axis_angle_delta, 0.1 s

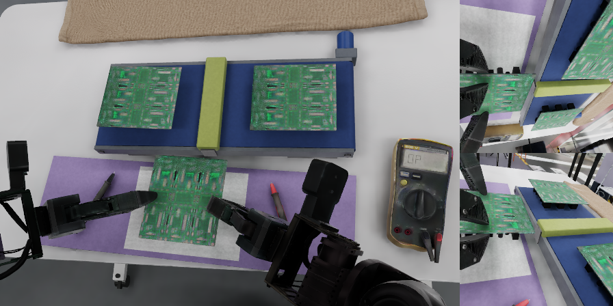R 318 -55 79, 47 67 -57, -6 -62 -78, 14. L 323 66 77, 38 -74 -56, -3 -62 79, 15. Camera 156 -200 752, 34 18 -92, 7 -98 -17

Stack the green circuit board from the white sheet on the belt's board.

right position: 0.3 -2.3 4.6; rotation: 0.13 -0.95 0.28 0.6; gripper: 0.0
left position: 0.2 -2.4 4.6; rotation: 0.01 -0.77 -0.64 0.6; gripper: 0.0
